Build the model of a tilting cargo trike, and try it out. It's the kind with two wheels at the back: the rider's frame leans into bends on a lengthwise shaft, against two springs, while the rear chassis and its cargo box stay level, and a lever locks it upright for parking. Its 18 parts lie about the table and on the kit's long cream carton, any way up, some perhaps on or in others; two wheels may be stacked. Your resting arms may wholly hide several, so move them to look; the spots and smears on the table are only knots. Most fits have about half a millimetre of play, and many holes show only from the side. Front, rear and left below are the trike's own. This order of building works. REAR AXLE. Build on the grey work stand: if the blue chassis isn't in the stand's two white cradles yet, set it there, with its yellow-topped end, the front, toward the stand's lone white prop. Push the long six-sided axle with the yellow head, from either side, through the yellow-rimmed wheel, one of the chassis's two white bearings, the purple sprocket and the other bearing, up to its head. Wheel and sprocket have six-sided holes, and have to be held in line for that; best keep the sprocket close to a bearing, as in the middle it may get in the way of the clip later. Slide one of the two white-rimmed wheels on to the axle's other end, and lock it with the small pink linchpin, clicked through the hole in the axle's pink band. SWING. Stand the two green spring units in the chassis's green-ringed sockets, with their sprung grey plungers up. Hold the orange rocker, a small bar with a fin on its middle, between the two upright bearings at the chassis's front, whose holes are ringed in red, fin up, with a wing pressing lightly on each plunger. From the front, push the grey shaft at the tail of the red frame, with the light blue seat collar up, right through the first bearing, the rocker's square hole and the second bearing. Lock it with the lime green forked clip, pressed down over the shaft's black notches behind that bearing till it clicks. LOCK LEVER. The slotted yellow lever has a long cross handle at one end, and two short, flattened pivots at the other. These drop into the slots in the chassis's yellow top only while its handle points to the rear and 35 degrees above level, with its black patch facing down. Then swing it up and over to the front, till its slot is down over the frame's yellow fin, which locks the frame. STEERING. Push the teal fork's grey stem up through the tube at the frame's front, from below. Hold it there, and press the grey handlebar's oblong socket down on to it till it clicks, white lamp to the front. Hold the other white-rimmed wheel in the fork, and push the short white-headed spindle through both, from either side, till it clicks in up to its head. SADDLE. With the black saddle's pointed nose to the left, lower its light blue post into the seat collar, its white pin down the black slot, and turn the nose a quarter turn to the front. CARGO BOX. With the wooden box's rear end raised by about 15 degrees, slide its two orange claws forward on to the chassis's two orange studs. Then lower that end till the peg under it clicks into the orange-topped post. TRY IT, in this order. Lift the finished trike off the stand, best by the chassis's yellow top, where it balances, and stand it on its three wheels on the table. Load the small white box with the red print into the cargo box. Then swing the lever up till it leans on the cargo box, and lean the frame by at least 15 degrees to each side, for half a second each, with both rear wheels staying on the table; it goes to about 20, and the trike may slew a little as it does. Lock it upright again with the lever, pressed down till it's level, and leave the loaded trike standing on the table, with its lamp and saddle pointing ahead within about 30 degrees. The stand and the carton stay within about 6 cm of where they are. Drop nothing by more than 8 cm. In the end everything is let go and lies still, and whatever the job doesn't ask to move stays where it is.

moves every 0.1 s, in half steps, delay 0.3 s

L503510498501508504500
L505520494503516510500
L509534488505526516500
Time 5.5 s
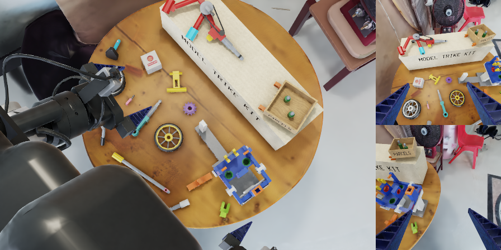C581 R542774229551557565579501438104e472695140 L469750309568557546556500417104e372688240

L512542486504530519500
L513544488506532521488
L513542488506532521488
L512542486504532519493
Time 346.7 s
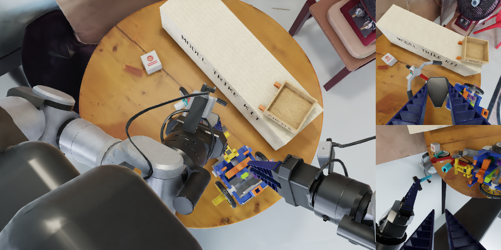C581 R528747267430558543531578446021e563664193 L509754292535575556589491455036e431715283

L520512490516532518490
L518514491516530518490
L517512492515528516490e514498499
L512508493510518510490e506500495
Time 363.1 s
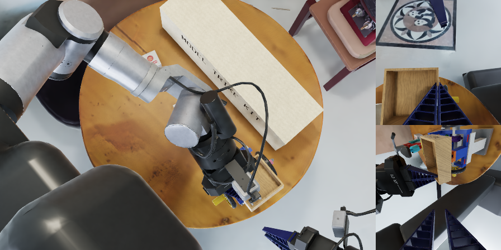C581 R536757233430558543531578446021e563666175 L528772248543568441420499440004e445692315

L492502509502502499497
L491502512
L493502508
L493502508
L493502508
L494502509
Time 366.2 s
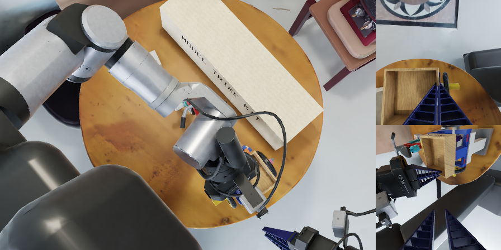C581 R536757233430558543531578446021e563666175 L526778251531585458419501442004e455689312

hold
hold
L500502500500500500514
L500500500500500500510
L500500500500500500507
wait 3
L498486504
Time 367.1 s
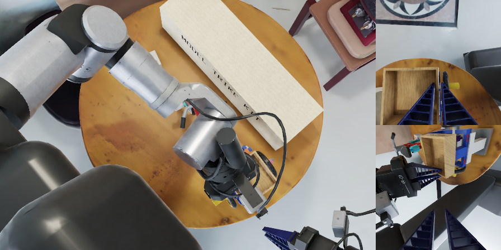C581 R536757233430558543531578446021e563666175 L525778251531586458419501442014e455688312

L493474510
L487452522
L482438526
L492458516
L498486504
hold
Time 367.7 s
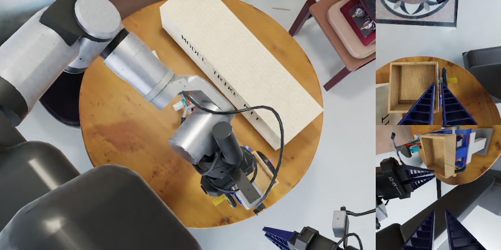C581 R536757233430558543531578446021e563666175 L523772254530586458419500441014e453686315

hold
hold
L498498517506498505500
L497496530512498509500
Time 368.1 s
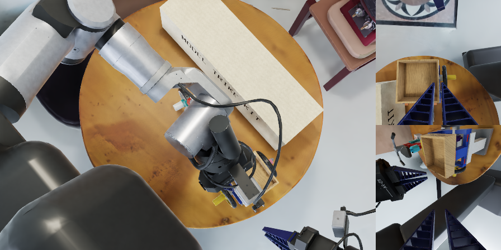C581 R536757233430558543531578446021e563666175 L522768255531585458419501442014e453683318

L499496546518500514500
L498500557523500518500
L501512557525500516528
L499522548521500514528
L498522537516500511516
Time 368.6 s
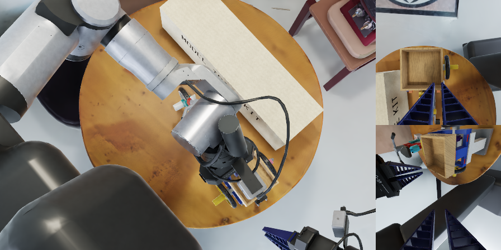C581 R536757233430558543531578446021e563666175 L521768264522593470419500441014e456680318

L500522527510498507500
L502522519506500505500
L501520514506500505500
L500518510505498504500
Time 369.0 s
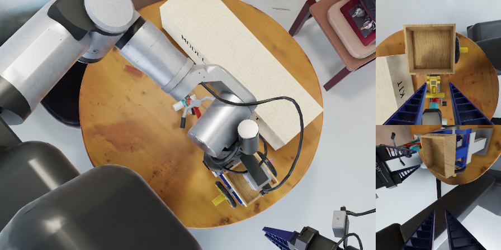C581 R536757233430558543531578446021e563666175 L521772271515597480419500441041e461678316

L502514509504500502500
L500512510504500502500
L499510506
L499510506502500503500
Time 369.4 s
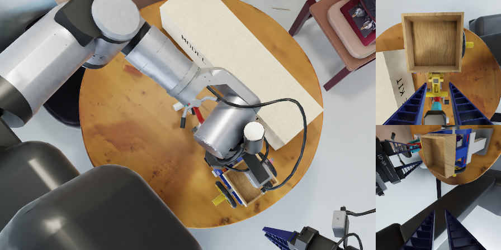C581 R536757233430558543531578446021e563666175 L521776274512598484419500441041e463679313

L499512506
L501510504502500503500
L500506503
hold
